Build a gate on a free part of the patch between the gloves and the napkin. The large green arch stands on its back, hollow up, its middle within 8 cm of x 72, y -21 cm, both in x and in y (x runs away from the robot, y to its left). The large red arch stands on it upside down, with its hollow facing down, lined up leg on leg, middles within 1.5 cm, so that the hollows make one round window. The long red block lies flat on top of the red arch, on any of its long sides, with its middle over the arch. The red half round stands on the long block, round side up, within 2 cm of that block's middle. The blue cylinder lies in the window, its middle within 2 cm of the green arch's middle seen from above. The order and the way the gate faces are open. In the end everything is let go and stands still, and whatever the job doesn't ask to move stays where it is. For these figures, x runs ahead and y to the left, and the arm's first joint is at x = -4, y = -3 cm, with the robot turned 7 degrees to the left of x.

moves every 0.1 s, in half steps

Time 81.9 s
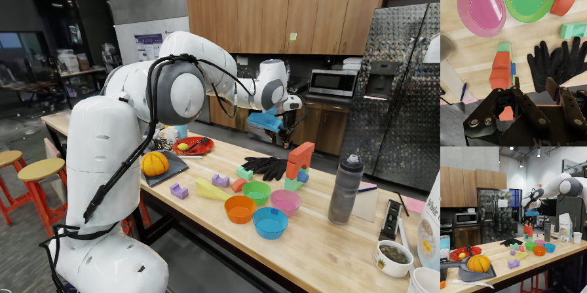C527 R557609448519597516439499579050e467528348

R417508483499512497500
R407512482499514497500
R423508486501510498500
R420508486501512498500
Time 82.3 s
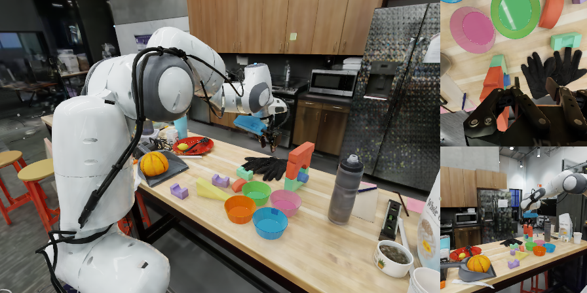C527 R547612448520597515443500582050e463525345

R418508486501512498500
R408510488501514498500
R424506488501510498500
R424512488501510498500
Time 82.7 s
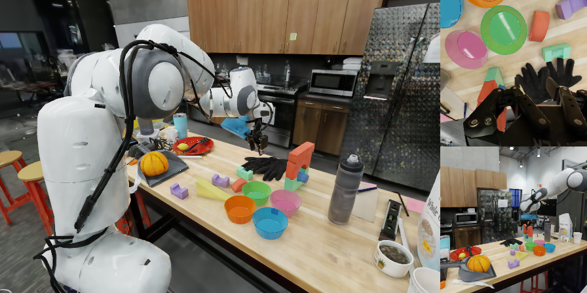C527 R534615447521597513449500586050e459522341

R424520488501512498500
R417528489501514498500
R435520492501510498500
R443532490501508498500
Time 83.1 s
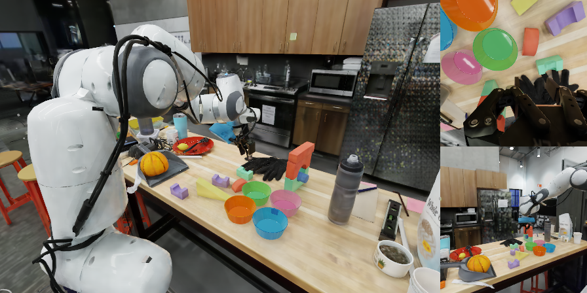C527 R523620447522597512453500589050e456521339

R450544489501508498500
R450554489502508496500
R459562494502506496500
R469560496
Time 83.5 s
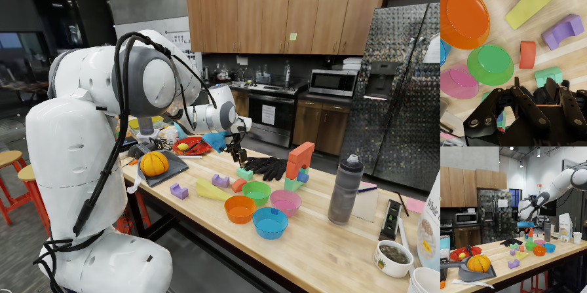C527 R516629446523597511456500590050e455521339

R483552499501504498500
R491546500
R496536503
R497524505
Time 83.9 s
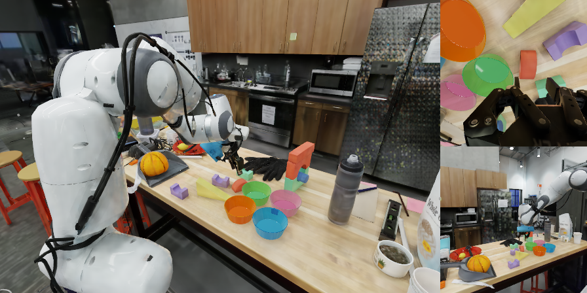C527 R514636445522597511458499591050e456522341

R499518506
R499516506
R502516505
R502518505
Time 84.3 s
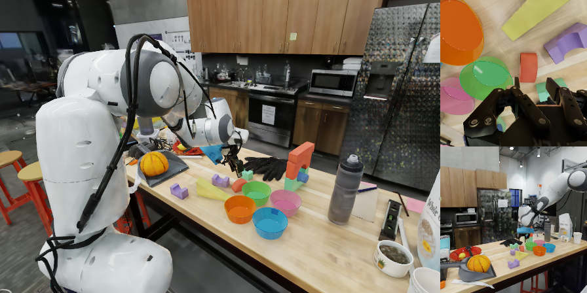C527 R513639445522597511458499591050e456523343

R502518505
R502516505
R502510505
R504504506
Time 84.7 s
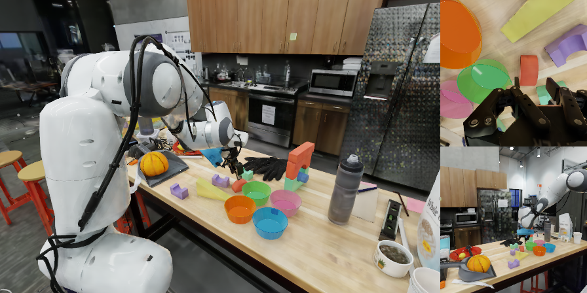C527 R513642445522597511458499591050e456523344

R504500506
R504498506
R505498504
R505498504
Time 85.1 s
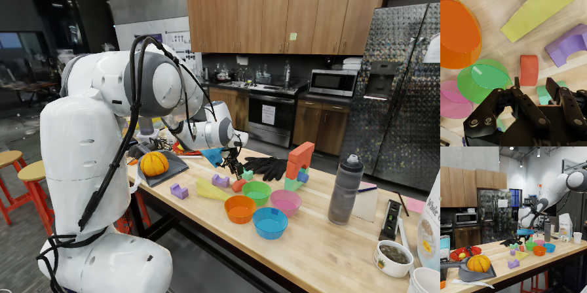C527 R513642445523597511458500591050e457523344

R505498504
R503498504
R503498504
R502498505
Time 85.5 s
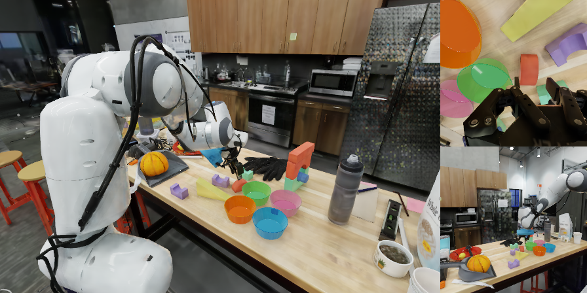C527 R513642446523597511458500591050e457523344

R500498504
R501498503
R501500503
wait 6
R501514498
R502528501
R502544501
R502552501
